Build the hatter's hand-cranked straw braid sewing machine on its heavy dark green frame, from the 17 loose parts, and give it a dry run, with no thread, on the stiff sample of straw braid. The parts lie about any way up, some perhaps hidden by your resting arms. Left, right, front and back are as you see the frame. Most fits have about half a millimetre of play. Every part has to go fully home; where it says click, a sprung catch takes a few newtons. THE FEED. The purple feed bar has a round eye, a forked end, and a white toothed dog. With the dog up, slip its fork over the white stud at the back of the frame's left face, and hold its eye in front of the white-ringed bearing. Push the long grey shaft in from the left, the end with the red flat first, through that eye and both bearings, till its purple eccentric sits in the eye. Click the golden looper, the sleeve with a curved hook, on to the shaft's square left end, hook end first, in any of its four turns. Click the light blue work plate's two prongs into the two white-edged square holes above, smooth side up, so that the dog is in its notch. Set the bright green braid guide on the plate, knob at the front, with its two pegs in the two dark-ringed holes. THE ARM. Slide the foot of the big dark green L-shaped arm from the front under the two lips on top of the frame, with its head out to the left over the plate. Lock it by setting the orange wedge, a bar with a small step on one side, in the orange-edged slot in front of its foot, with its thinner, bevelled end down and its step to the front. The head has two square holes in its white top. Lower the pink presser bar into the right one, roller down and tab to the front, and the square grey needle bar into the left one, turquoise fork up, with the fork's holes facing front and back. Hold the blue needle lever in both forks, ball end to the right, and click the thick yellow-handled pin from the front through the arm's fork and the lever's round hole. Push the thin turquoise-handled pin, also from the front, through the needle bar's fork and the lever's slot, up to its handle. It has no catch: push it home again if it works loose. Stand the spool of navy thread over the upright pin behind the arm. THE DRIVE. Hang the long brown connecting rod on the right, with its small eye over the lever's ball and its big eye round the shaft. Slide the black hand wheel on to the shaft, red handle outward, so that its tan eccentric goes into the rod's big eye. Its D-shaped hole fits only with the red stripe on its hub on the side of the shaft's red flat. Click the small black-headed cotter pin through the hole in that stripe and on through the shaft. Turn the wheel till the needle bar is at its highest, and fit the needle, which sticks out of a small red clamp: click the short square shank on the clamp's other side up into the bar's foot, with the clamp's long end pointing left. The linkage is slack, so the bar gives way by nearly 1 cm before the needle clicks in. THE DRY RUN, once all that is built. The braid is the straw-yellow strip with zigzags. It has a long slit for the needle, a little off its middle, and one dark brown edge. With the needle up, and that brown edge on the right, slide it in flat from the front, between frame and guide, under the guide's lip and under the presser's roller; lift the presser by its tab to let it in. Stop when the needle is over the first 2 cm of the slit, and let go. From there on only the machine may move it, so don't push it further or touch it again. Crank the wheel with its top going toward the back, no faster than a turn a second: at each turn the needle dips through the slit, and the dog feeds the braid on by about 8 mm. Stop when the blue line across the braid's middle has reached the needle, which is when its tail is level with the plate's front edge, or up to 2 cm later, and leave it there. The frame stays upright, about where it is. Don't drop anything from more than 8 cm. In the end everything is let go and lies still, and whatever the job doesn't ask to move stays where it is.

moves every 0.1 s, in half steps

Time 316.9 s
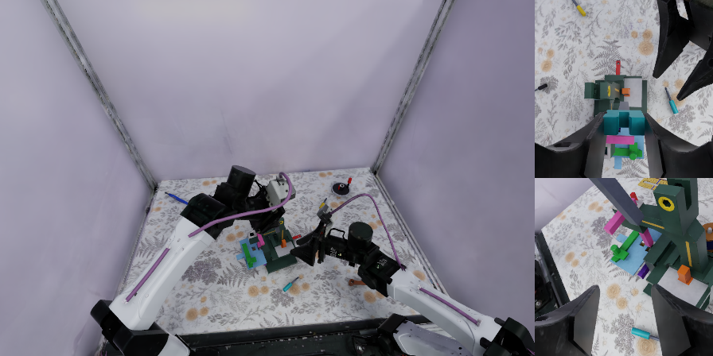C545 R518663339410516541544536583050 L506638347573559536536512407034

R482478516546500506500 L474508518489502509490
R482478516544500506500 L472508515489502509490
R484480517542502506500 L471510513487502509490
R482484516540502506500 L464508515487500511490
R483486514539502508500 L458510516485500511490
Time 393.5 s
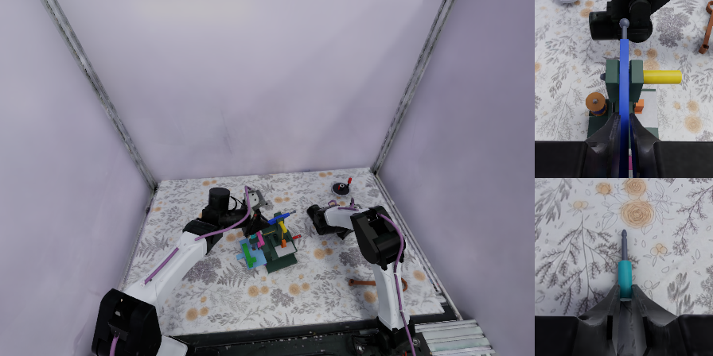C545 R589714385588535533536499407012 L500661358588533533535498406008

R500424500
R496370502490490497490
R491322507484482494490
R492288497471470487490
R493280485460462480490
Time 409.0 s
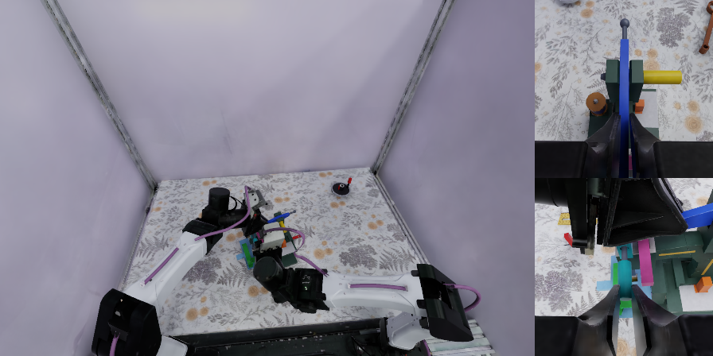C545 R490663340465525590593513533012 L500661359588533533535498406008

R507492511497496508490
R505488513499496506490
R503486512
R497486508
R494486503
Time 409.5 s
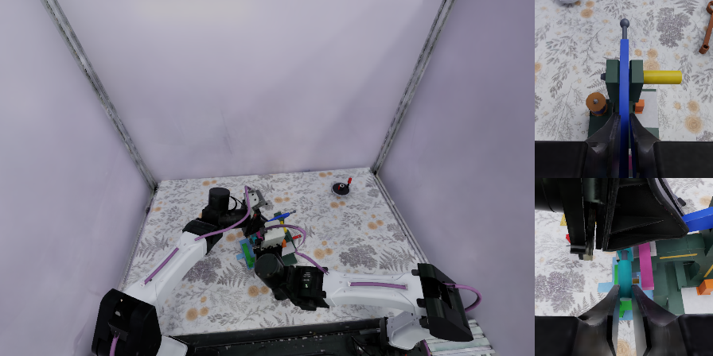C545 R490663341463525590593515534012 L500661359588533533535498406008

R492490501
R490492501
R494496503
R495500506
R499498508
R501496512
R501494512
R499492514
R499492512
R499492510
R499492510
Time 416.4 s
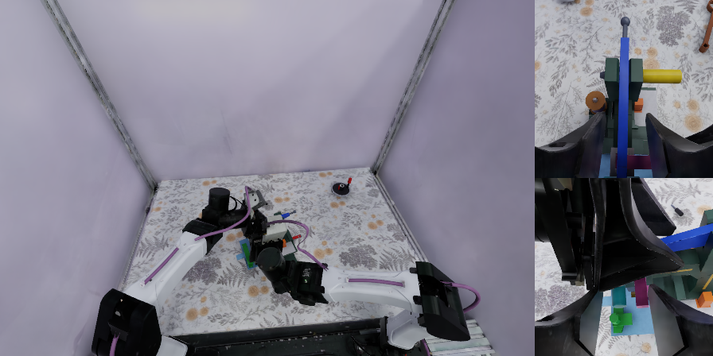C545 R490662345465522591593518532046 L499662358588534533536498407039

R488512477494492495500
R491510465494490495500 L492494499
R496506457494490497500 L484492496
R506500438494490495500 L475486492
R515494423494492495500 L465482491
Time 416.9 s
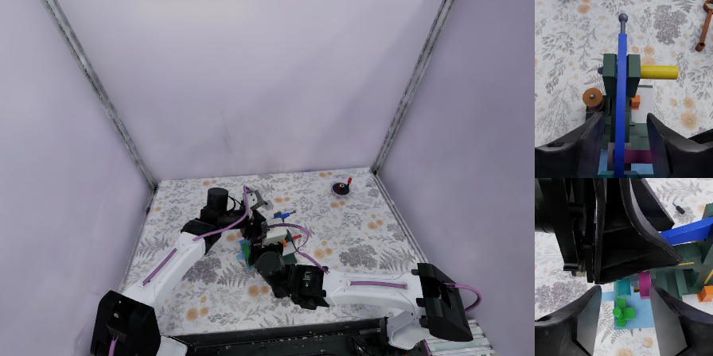C545 R490660341464521591593518532047 L498661357588534532536496407040

R545486428477498508500 L453478487506500501500
R572486441458504520500 L445478485506502503500
R616500481430522536491 L456442498511498511500
R644510510407538545491 L471402513518494518500
R668534526397556548493 L513356531530484525500
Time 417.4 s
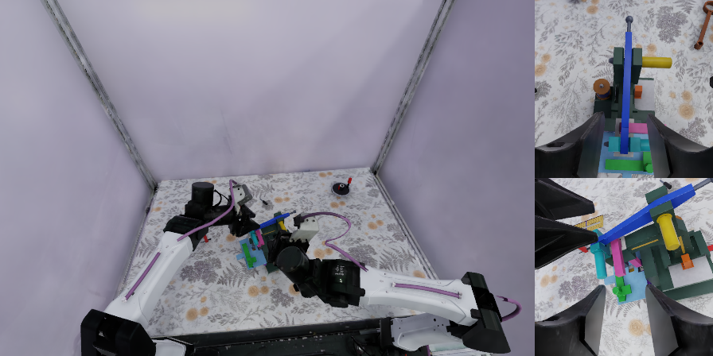C545 R508652339471535589589545511039 L490648356587534536538501408040

R677562517389566546500 L540342546537472530500
R680594489392572536500 L573370539537458530500
R678604471394578532500 L583398540538444528500
R677606453401586525500 L579430532537428516500
R674600442410590520500 L574436527540418502500
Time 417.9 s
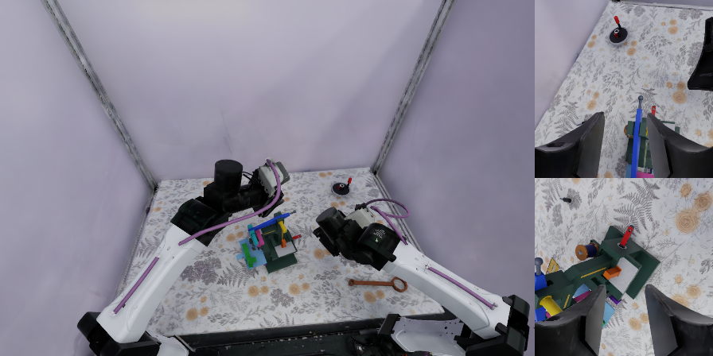C545 R544664347503573569562553442039 L510621355576531557549529418040

R668602426417592510500 L565460510540412482500
R663606413421592503500 L562468500543408466500
R655618394423588489500 L544520480535408451500
R650630382422582478500 L526542460530410441500
R632634378428566473500 L491564445525416432500
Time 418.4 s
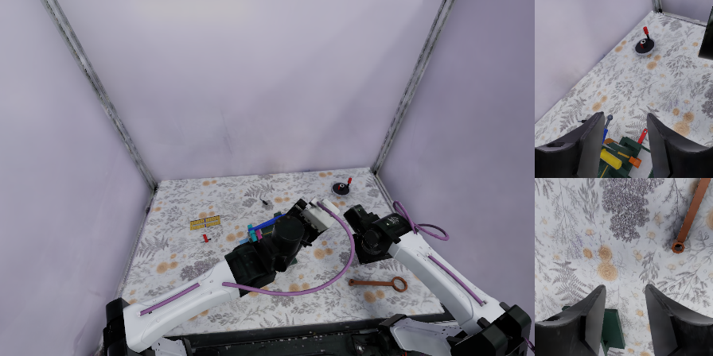C545 R576681339534589529515525404039 L528631344554514583576536445040

R621632385435554470500 L464568434521422428500
R597620407450534475500 L434572433515432427500
R577604431463520482500 L418576434509440429500
R548578458479508492500 L411562445504448434500
R529560473484500496500 L412552453502456440500
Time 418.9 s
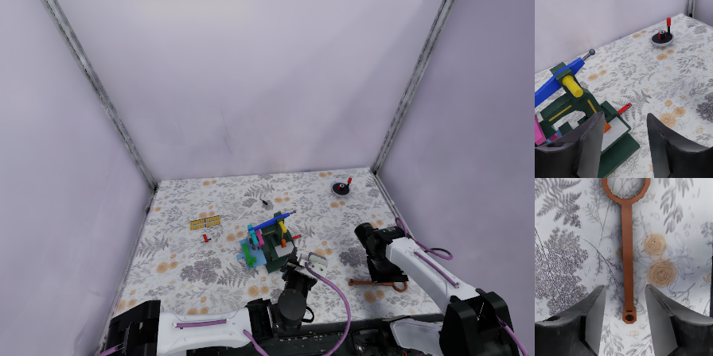C545 R593701328548588502495505400039 L522654329530498595594518470040

R514536479486496499500 L425530469501466450500
R506522478486494501500 L438522478500472462500
R502512474484496500500 L455506488501480472500
R501512468482496500500 L469498493500484480500
R502512462480498500500 L478498496499488486500
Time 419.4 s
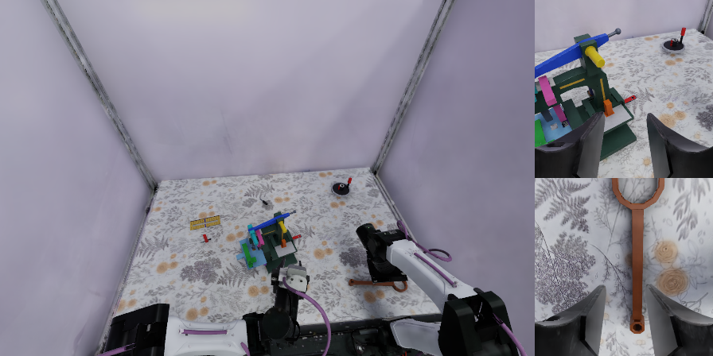C545 R594703330548588505496508400039 L515658326520494598598502481040

R502512460478498500500 L482500498499490492500
R502510462480498500500 L484504496498492496500
R501508468482500500500 L484504496498492496500
R500506474486500501500 L486506497500494498500
R498502484492500501500 L490504499
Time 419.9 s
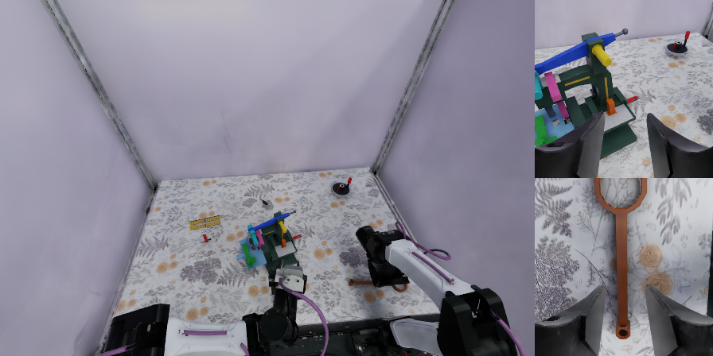C545 R594704326549587499497501400039 L513658325516493598599498484040

R497502490 L494504499
R496500498
R496500500
R496500504 L502504500
R496500504 L502504500
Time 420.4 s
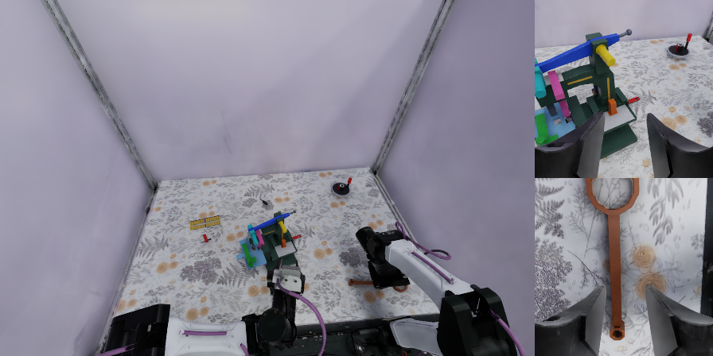C545 R594704325549587497497498400039 L513657325515493599599497485040

R496500504 L502504500
R498498504 L504504500
R498498504 L504504500
R500498504 L504504500
R500498504 L504504500
R500498504 L504504500
L502504500
R500498504 L502504500
L502504500
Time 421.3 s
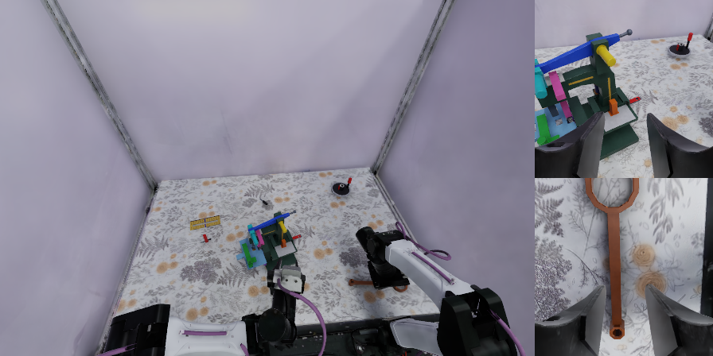C545 R594704325548587497497499400039 L513657325515493599599498485040

L502504500
L502502500
hold
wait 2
R499500508504500500500
R501500514506500501500
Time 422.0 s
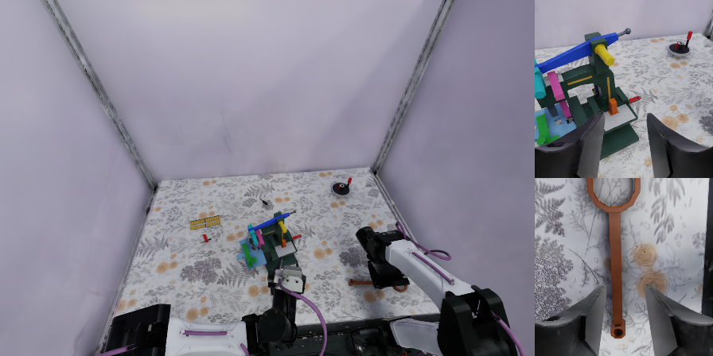C545 R594704326548588498497500400039 L513658325516493599599499484040

R500498518508502501500
R501498514506502501500
R501498510
R503498506
R503498506
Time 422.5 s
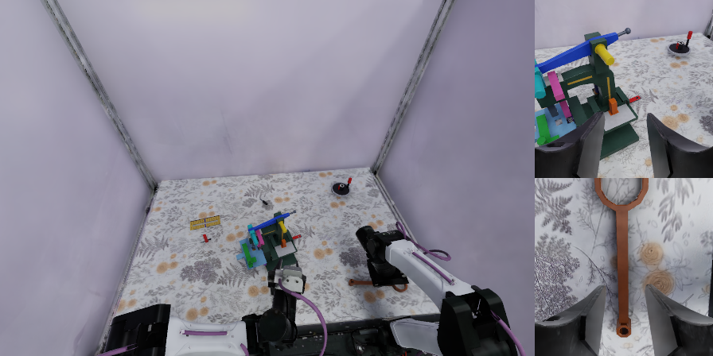C545 R594705327548588500497502400039 L513658325516493599599499484040

R504498504
R504498504
R502498504
R502498504
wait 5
R508516503
R516530504
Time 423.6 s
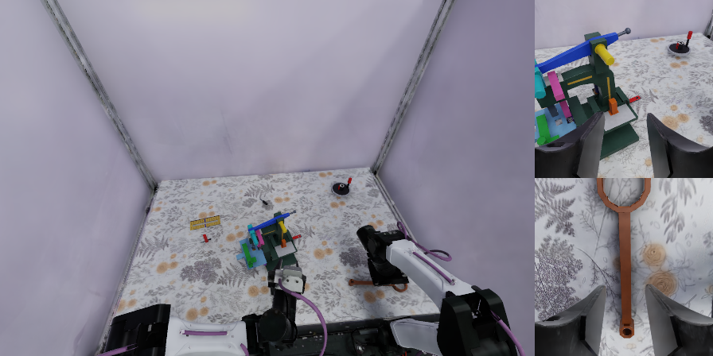C545 R594705328548588501496504400039 L513658325516493599599499484040

R516534502
R517542492496496498500
R515542489494494497500
R515542489494496497500
R515538489494496497500
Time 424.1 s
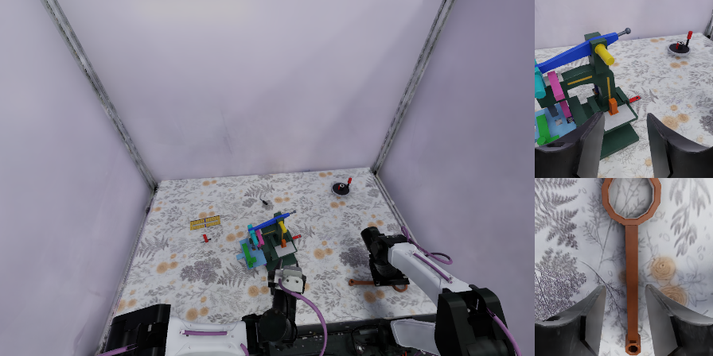C545 R597709329547588502496505400039 L513658325516493599599499484040

R513534489494496497500
R509528489494496497500
R509528487494496495500
R511530485492498495500
R514532483492498495500
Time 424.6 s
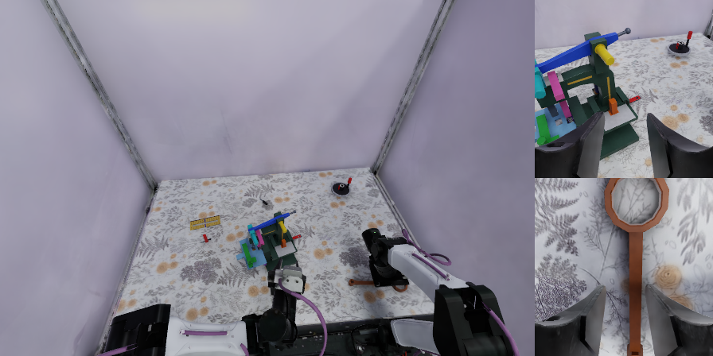C545 R598712330547588503496505400039 L513658325516493599599499484041

R512526483492498495500
R509520485494498495500
R507516485494498495500
R508514483492498495500
R508514481492498495500
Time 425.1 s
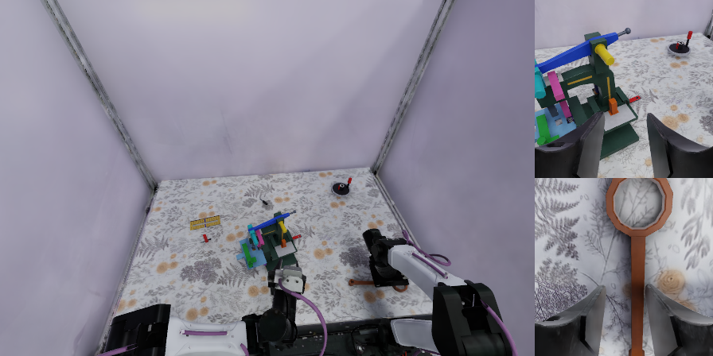C545 R598713330547588504497506400039 L513658325516493599599499484040

R508514481492498495500
R508514483492500497500
R505508488
R504502496
hold
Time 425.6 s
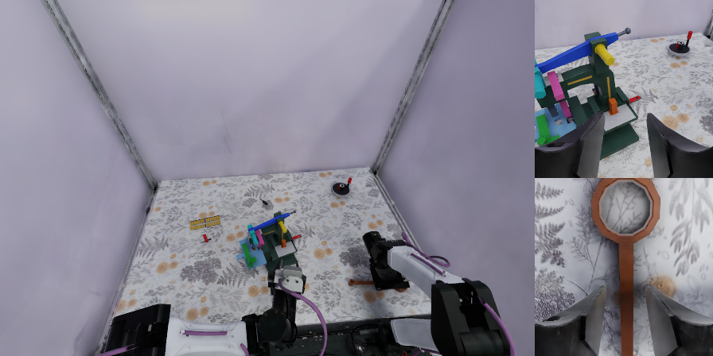C545 R599715328548588500497502400039 L513658325516493599599499484041

hold
R500500500502500500462
R500500500502500500462
R498500500502500500475
R498498500502500500490
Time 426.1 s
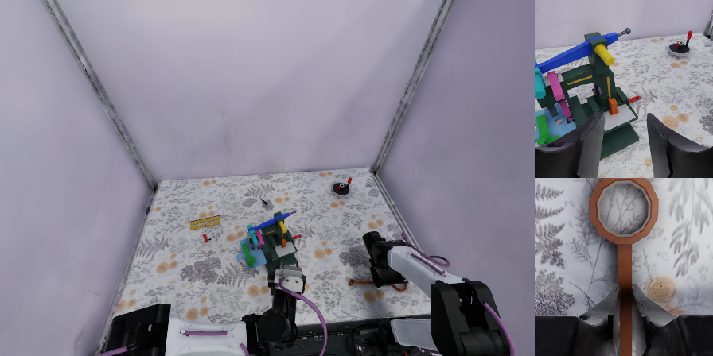C545 R599715328548588501497502400012 L513658325516493599599499484041

R500498500502500500489
R500498500500500500489
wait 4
R498488500
R498478500
R494456501498498502490
R491436507497498506490
R447422533485488533490
R403422551470480559490
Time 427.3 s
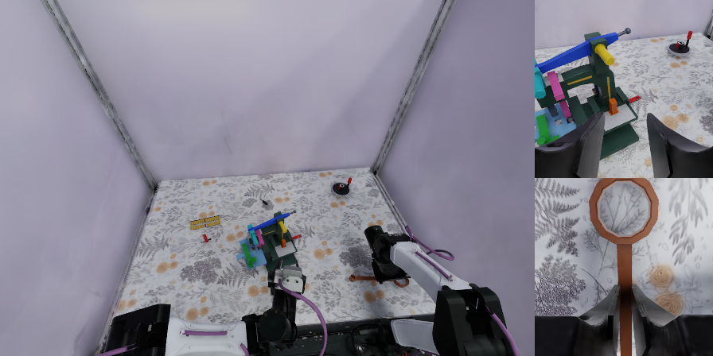C545 R597707331545589501499501400012 L513658325516493599599499484041

R359434563456472586490
R334448560448468604490
R322450557449468616490
R318442559454470622490
R320432571464476627490
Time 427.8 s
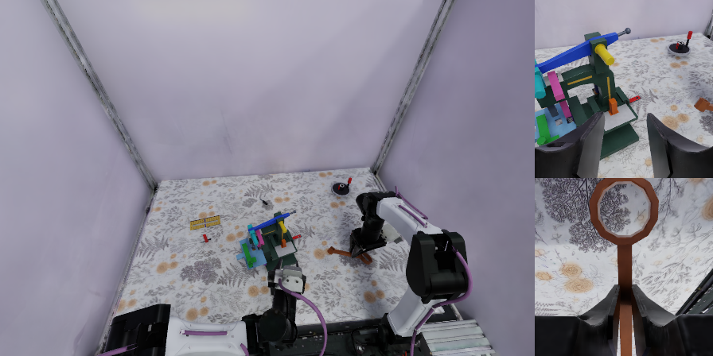C545 R573699349495598481522482404012 L513658325516493599599499484041

R324424580469482632490
R333420589475490632490
R340414597481496635490
R361418589486504623490
R380420581489510611490
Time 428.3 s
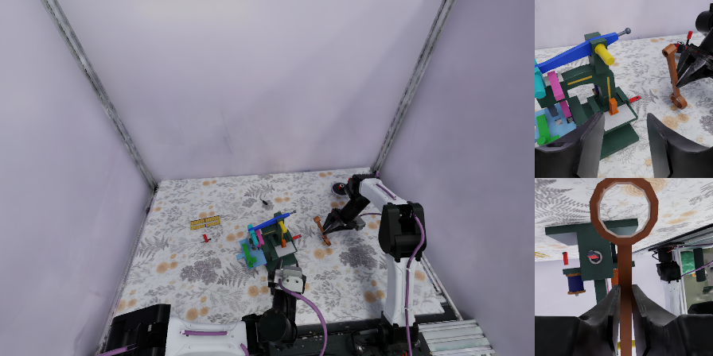C545 R549693368439573469539493408012 L513658325516493599599499484041

R403428547490512581490
R421434525493510558490
R441442506494508540490
R455450504495506530490
R469458505496508524490
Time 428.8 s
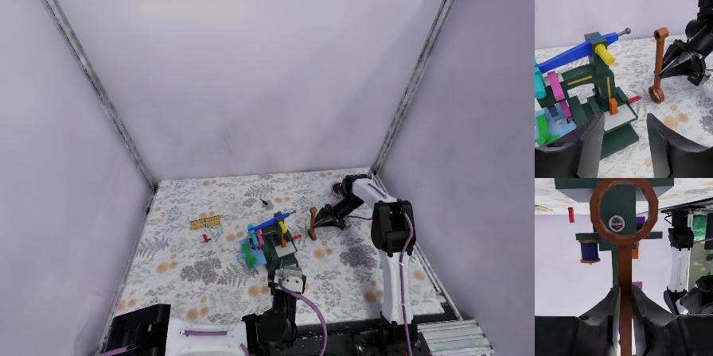C545 R540689372424558469538500407012 L513658325516493599599499484041

R477462506496508522490
R479464506494506520490
R479466506496506520490
R480468504496506518490
R484472504496506516490
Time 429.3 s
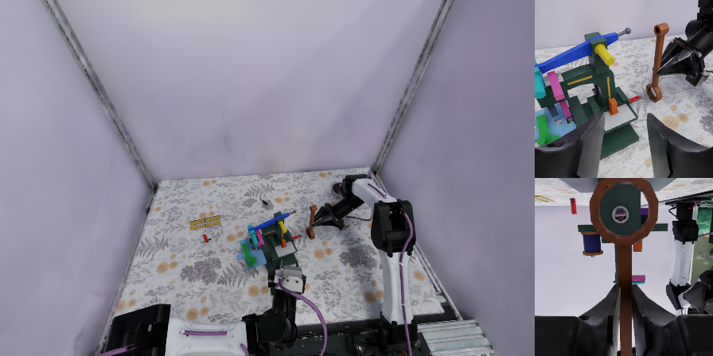C545 R539687372421554470536501407012 L513658325516493599599499484041

R486478503497504512490
R492484503497502508490
R496490502
R500494502
hold
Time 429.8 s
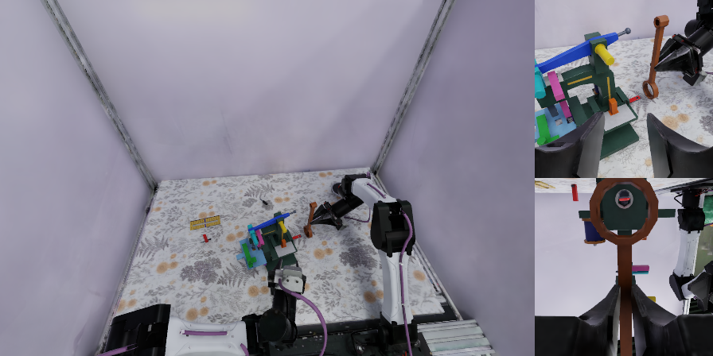C545 R537684372418549470535501406012 L513658325516493599599499484041

hold
R502504502
R502506502
R502506500
R502506500
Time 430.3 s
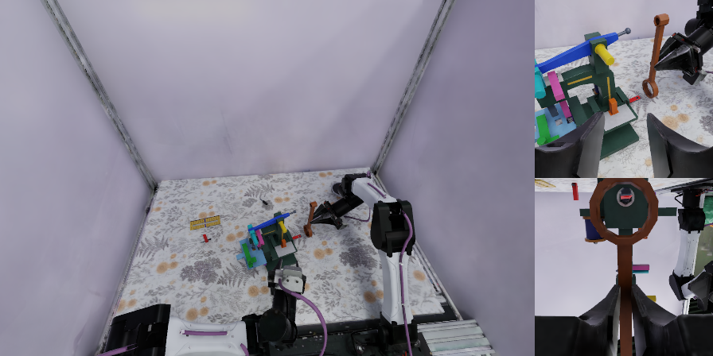C545 R537684373418549470535501406012 L513658325516493599599499484041

R502506500
R502506500
R500506500
R502506500
R502506500
R502506500
R500506500
R500504500
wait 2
R490504495
R479504490
R469504485
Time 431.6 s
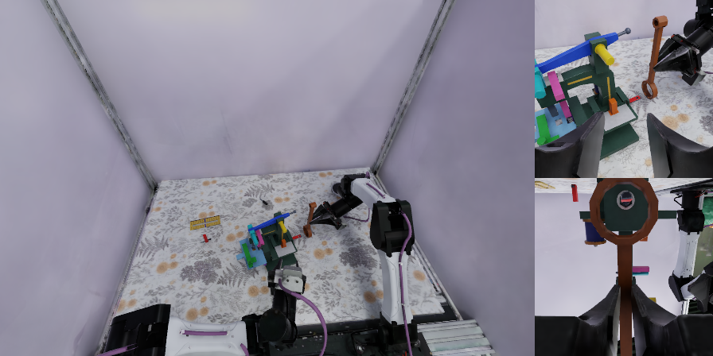C545 R536685372419550470535501406012 L513658325516493599599499484041

R462504482
R461494484
R467484489506504501490
R476474494508506503490
R480468496508506503490
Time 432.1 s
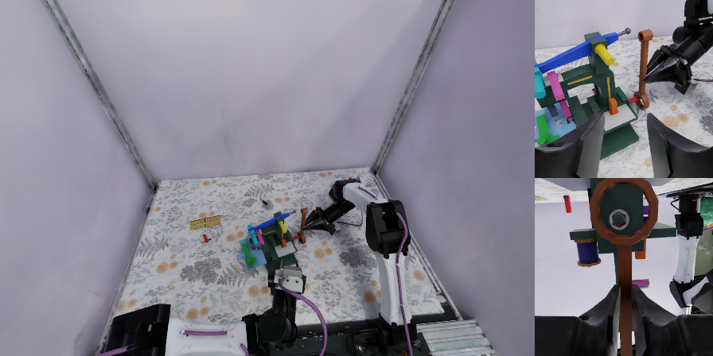C545 R531690369420550467537497407012 L513658325516493599599499484041

R480466498508506505490
R478468494508504505490
R481470492508504505490
R479468492507504507490
R480466494507504507490
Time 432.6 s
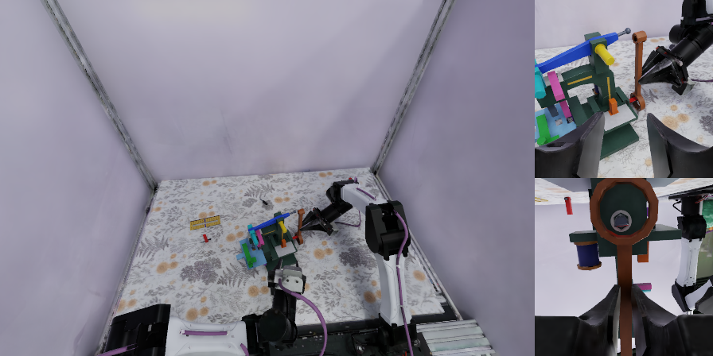C545 R528690368421552468536497407012 L513658325516493599599499484041

R482464494507504507490
R486464495507504507490
R490464495507504507490
R492464497507504507490
R494464497507504509490
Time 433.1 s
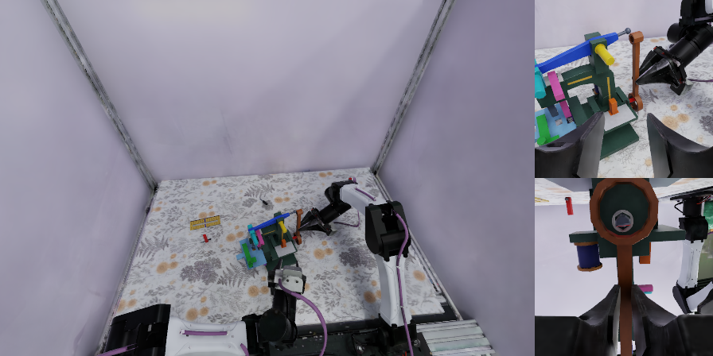C545 R527690368421552468536497407012 L513658325516493599599499484041

R494466497505502509490
R494466497505502509490
R494474499503502506490
R496488500
hold
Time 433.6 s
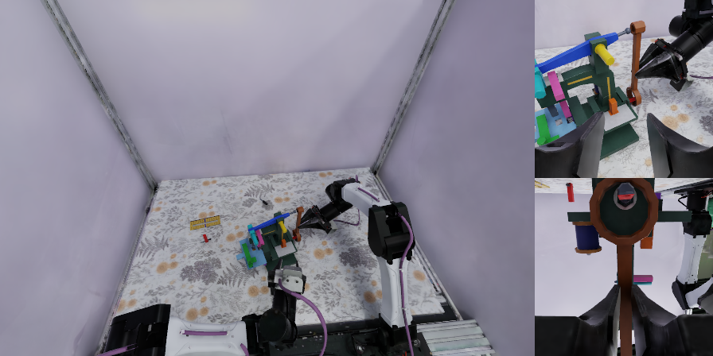C545 R526685368419550471534502406012 L513658325516493599599499484041

R500506500
R500506500
R500506500
R500506500
R500506500
R500506500
R500506500
R500506500
R500506500
R500506500
R500506500
R500506500
R500506500
R500506500
R502506500
R502504500
R496504498
R492506497
R488504495
R484502494
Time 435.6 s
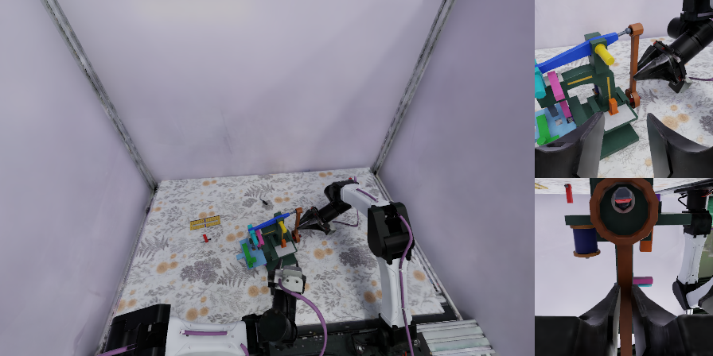C545 R525686367419550470535500406012 L513658325516493599599499484041

R488500497
R494496499
R496496500
R498496500
R498496500
R498496498
R498496498
R498496500
R498496498
R498496498
hold
